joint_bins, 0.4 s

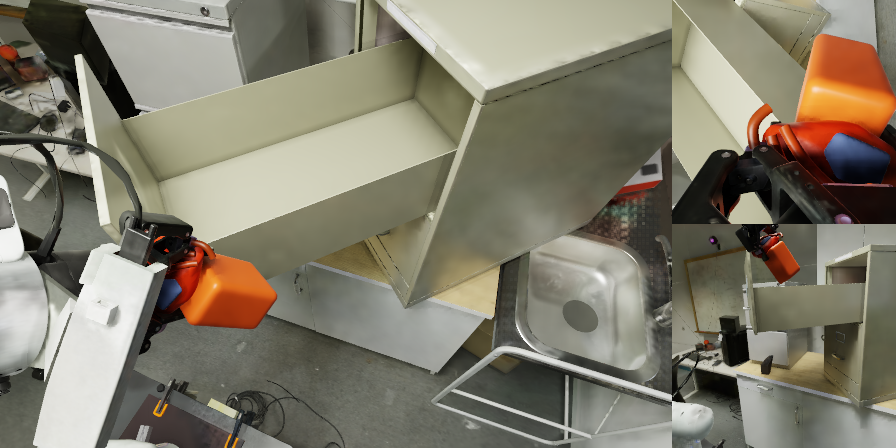R joints 23 -33 -27 -63 -21 74 -100, 274 -232 720, 60 -16 -78, -78 10 -62, 72. Camera 168 -448 1099, 51 22 -83, 39 -92 -1

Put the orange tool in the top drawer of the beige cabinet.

139 145 116 141 136 140 128 90
